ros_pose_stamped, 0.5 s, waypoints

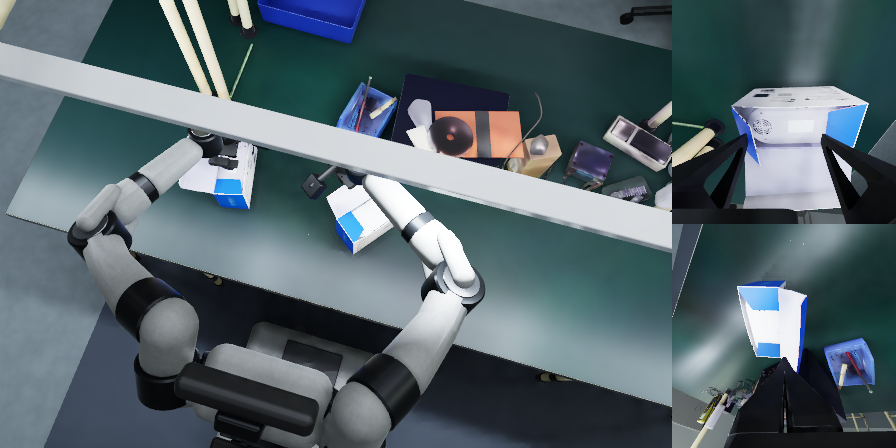R 489 -20 202, -1 -22 -97, 63 75 -18, 0. L 510 295 131, 1 0 -100, -99 -16 -2, 89. Camera 41 -98 1319, 29 8 -95, 28 -96 1
right_pose: {position: {x: 0.4889, y: -0.0202, z: 0.2017}, orientation: {x: 0.335, y: 0.935, z: -0.108, w: 0.034}}
right_gripper: {position: 0.0000}
left_pose: {position: {x: 0.5102, y: 0.2948, z: 0.1311}, orientation: {x: -0.760, y: 0.650, z: -0.004, w: 0.006}}
left_gripper: {position: 0.0889}

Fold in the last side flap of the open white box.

right_pose: {position: {x: 0.4904, y: -0.0202, z: 0.2041}, orientation: {x: 0.338, y: 0.934, z: -0.105, w: 0.040}}
left_pose: {position: {x: 0.4970, y: 0.2970, z: 0.1197}, orientation: {x: -0.764, y: 0.646, z: -0.002, w: 0.002}}
left_gripper: {position: 0.0900}
